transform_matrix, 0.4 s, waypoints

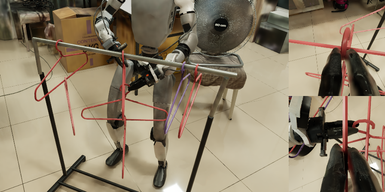R 303 6 831, 45 77 -45, 52 -63 -57, 6. L 362 69 771, 59 -67 -46, -77 -64 -6, 6. Camera 1146 467 1317, -77 -33 -55, -42 91 5
right matrix: 0.726 0.522 0.446 0.303 -0.020 -0.633 0.774 0.006 0.687 -0.571 -0.450 0.831; gripper: 0.006
left matrix: 0.250 -0.768 0.589 0.362 -0.389 -0.637 -0.666 0.069 0.887 -0.062 -0.458 0.771; gripper: 0.006

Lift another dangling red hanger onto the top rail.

right matrix: 0.726 0.523 0.446 0.303 -0.020 -0.633 0.774 0.006 0.687 -0.571 -0.450 0.831; gripper: 0.000
left matrix: 0.253 -0.758 0.601 0.355 -0.366 -0.650 -0.666 0.087 0.895 -0.052 -0.442 0.790; gripper: 0.000
